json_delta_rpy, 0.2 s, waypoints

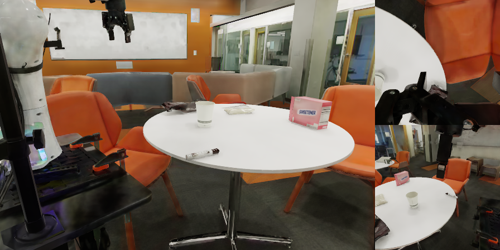R 378 185 369, 12 16 -98, -26 96 13, 88. Camera -69 -721 328, 63 71 -30, 75 -66 0

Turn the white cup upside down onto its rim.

{"arm": {"position": {"x": 47.5, "y": -12.2, "z": -41.3}, "rotation": {"roll": -14.2, "pitch": 7.3, "yaw": 14.1}}}
